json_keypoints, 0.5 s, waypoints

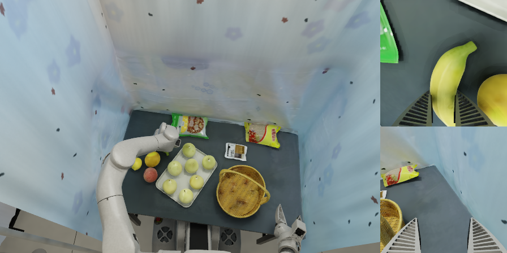R 253 -393 150, 74 -31 -60, -46 -88 -10, 85. L 619 260 33, 25 31 -92, -96 19 -20, 38. Camera -4 53 1374, 48 1 -87, 4 -100 1
{"right": {"points": [164.5, -355.2, 221.7, 276.9, -346.6, 155.0, 228.8, -439.2, 144.5]}, "left": {"points": [588.4, 222.7, 142.5, 590.5, 265.6, 26.8, 646.6, 254.5, 38.4]}}

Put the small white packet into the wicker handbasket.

{"right": {"points": [178.1, -357.7, 220.5, 291.4, -349.9, 154.8, 241.3, -442.6, 142.9]}, "left": {"points": [585.1, 216.9, 148.2, 581.3, 261.2, 31.2, 649.9, 247.4, 45.5]}}
